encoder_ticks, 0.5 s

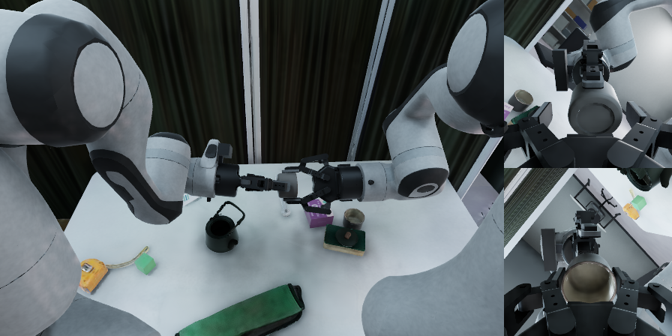R joints -24 8 14 -149 77 87 -67, 371 -58 245, -4 100 0, -71 -3 -71, 54. L joints -17 4 9 -149 -92 97 63, 372 -48 241, -6 -99 -11, -70 -3 71, 85. Camera -152 0 781, 73 4 -68, 2 -100 -3
1778,2139,2203,355,2929,3035,1287,54,1850,2097,2152,348,1000,3153,2763,85

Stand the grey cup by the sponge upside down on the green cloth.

1779,2137,2204,353,2929,3035,1289,14,1850,2097,2152,350,1000,3153,2765,45
